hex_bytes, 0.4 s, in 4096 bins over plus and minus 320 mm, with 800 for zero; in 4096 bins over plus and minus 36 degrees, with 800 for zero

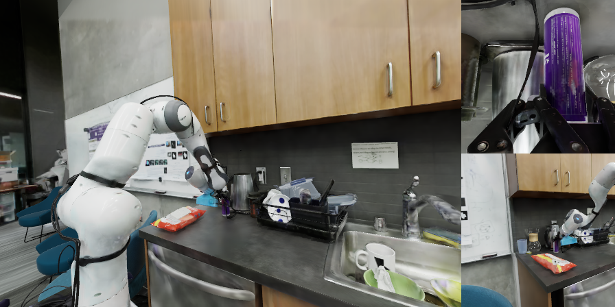R -48 291 1117, 47 58 66, -81 0 58, 47. Camera 524, 0 2 100, 100 6 0

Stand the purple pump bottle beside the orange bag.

7E68167568887FA847EE1
